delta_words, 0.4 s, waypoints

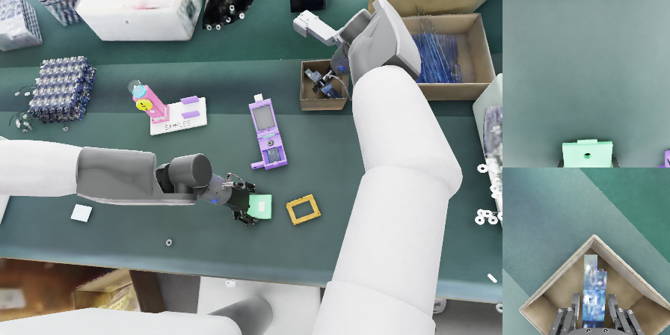R 69 694 481, -21 94 27, 79 0 61, 37. L -129 719 161, 34 94 -2, 6 0 100, 59. Camera 737, -17 92 34, 98 18 0

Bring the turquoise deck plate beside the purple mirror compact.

R up 11 open 1 L right 0 tipaway 0 open 11
